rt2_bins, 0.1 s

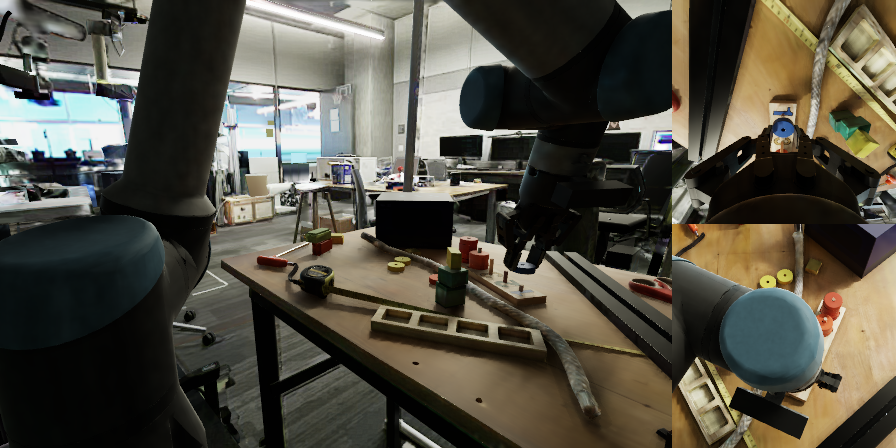R 573 -91 71, 14 26 -96, -89 46 0, 33. Camera -1 -319 250, 61 76 -21, 78 -63 -2

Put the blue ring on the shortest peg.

0 128 128 126 128 128 128 254
